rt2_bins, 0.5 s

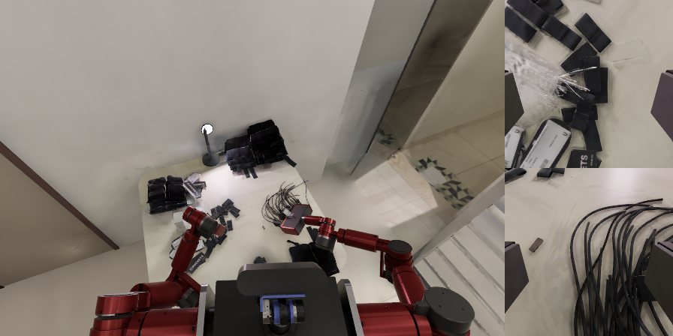R 524 -80 64, 43 66 -62, 83 -56 -2, 75. L 456 229 130, 28 -19 -94, -57 -82 0, 78. Camera -85 39 1232, 62 1 -78, -2 -100 -3

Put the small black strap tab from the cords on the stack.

0 169 104 113 136 123 130 1 128 128 128 128 128 128 3
